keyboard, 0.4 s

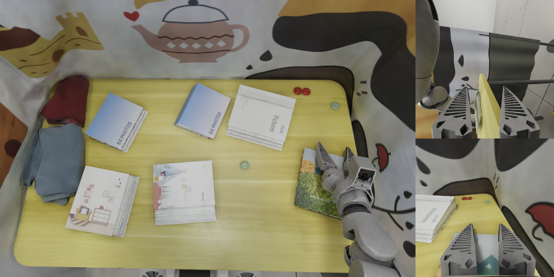R 369 752 224, 17 58 80, 98 -1 -20, 74. L 186 762 -152, 96 21 19, -20 98 -6, 94. Camera 780, -1 94 33, 100 2 0

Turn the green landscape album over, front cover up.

R> a3 s38 e2
